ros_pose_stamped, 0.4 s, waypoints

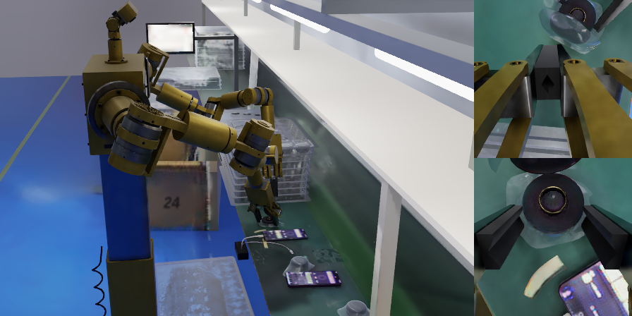R 457 80 19, 27 43 -86, 85 -52 1, 54. L 497 163 96, 4 -34 -94, -99 -11 0, 0. Camera 83 -1766 958, 13 93 -34, 99 -14 0
right_pose: {position: {x: 0.4574, y: 0.0802, z: 0.0189}, orientation: {x: -0.842, y: -0.472, z: -0.231, w: 0.125}}
right_gripper: {position: 0.0544}
left_pose: {position: {x: 0.4967, y: 0.1627, z: 0.0964}, orientation: {x: 0.732, y: -0.658, z: 0.130, w: 0.117}}
left_gripper: {position: 0.0000}

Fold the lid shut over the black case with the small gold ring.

right_pose: {position: {x: 0.4574, y: 0.0801, z: 0.0188}, orientation: {x: -0.842, y: -0.472, z: -0.231, w: 0.125}}
right_gripper: {position: 0.0378}
left_pose: {position: {x: 0.4899, y: 0.1560, z: 0.0749}, orientation: {x: 0.728, y: -0.663, z: 0.126, w: 0.119}}
